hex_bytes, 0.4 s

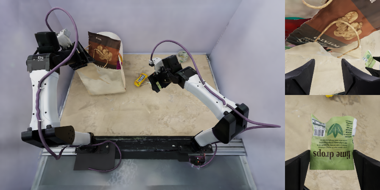R 94 656 434, -44 77 46, 72 0 69, 81. L -271 503 468, 26 59 77, 87 -49 7, 50. Camera 857, 0 88 48, 100 0 0

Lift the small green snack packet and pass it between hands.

8D65EB69D9AB8206311E0623A0774864D7176806DD
